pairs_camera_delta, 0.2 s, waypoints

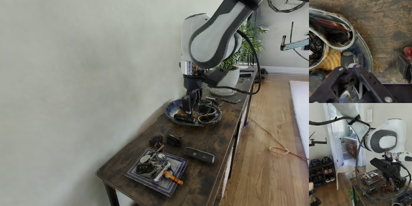R 155 40 646, 9 89 46, -59 42 -69, 56. Camera 437, -8 -90 -43

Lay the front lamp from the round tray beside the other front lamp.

position x=-11 y=-9 z=+39 rotation rx=-1.9 ry=-0.5 rz=+0.0 grip=+1
